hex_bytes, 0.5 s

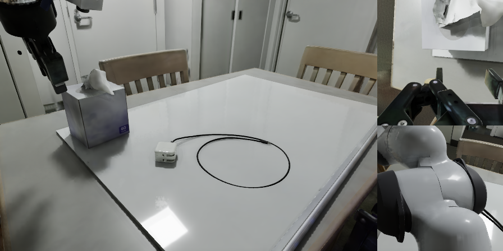R -268 140 459, -12 90 41, 65 39 -65, 59. Camera 318, 1 46 89, 100 -2 0

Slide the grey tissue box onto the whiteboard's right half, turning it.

8027F77F8811801800537
